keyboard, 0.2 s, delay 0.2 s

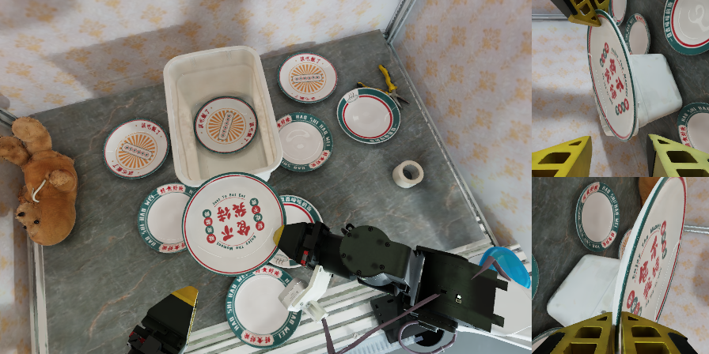R 27 497 49, -79 54 30, -51 -84 18, 4. L -110 456 -45, 43 44 79, -21 90 -38, 35. Camera 753, 0 95 30, 100 0 0

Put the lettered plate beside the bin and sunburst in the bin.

R> a10 r3 w22 e5 x4 L> a11 f25 w1 k1 q4
